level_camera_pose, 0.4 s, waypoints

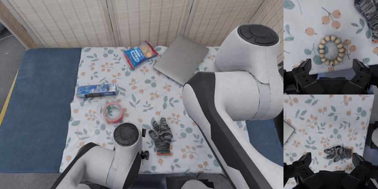R 202 568 212, -1 100 -3, 7 -3 -100, 85. L -53 795 59, -2 100 -9, 98 0 -20, 85. Camera 868, -1 92 40, 100 1 0
R550642303499600497507497400085 L487699265498600491598500480085

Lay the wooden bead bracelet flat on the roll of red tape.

L487711266498600491598500481085
